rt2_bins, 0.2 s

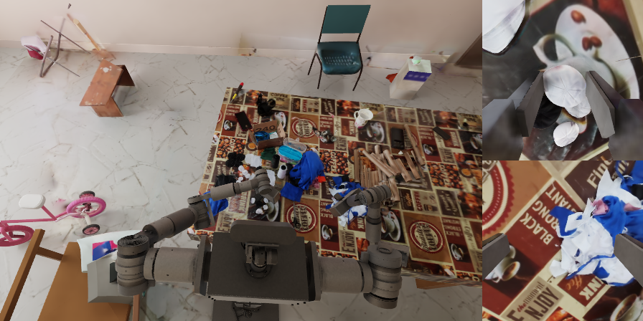R 373 -418 130, 28 0 -96, 62 -76 18, 80. L 425 -71 39, 2 -18 -98, -60 -79 13, 30. Camera -121 45 1331, 52 3 -86, 6 -100 0

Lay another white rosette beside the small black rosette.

0 128 128 128 128 128 128 0 126 125 129 129 128 129 195
